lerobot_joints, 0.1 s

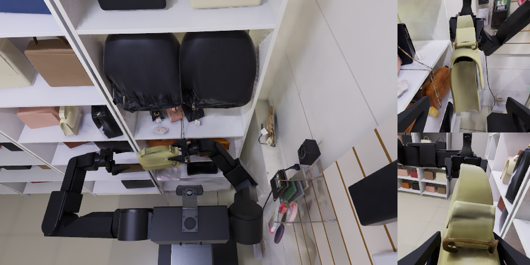R joints -40 10 37 -103 -66 40 52, 334 106 465, -12 99 -13, 99 13 9, 54. L joints 13 -70 -8 91 85 -80 -23, 311 305 464, 12 -98 -14, -99 -11 -6, 84. Camera -140 -46 1446, 51 1 -86, -2 -100 -2
{"right_j1.pos": -40.0, "right_j2.pos": 9.7, "right_j3.pos": 36.9, "right_j4.pos": -103.4, "right_j5.pos": -65.7, "right_j6.pos": 40.0, "right_j7.pos": 51.9, "right_grip.pos": 54, "left_j1.pos": 12.6, "left_j2.pos": -70.4, "left_j3.pos": -7.6, "left_j4.pos": 90.6, "left_j5.pos": 85.2, "left_j6.pos": -80.3, "left_j7.pos": -22.9, "left_grip.pos": 84}

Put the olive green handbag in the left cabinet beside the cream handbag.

{"right_j1.pos": -40.0, "right_j2.pos": 9.6, "right_j3.pos": 37.0, "right_j4.pos": -103.3, "right_j5.pos": -65.8, "right_j6.pos": 40.0, "right_j7.pos": 51.9, "right_grip.pos": 13, "left_j1.pos": 12.9, "left_j2.pos": -70.1, "left_j3.pos": -8.0, "left_j4.pos": 92.2, "left_j5.pos": 84.9, "left_j6.pos": -78.1, "left_j7.pos": -23.0, "left_grip.pos": 84}
